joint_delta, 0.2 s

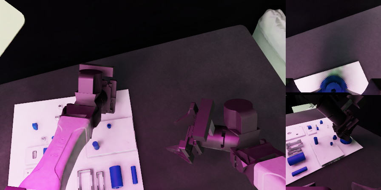R joints -4 79 38 2 -49 -32, 335 -159 108, 56 72 -42, 79 -61 0, 73. L joints -25 136 107 -17 0 0, 535 -1 32, 63 -30 -72, -43 -90 0, 45. Camera 158 -2 769, 44 -15 -89, -32 -95 1

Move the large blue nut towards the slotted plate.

R500500500500500500501 L500503502503503501501
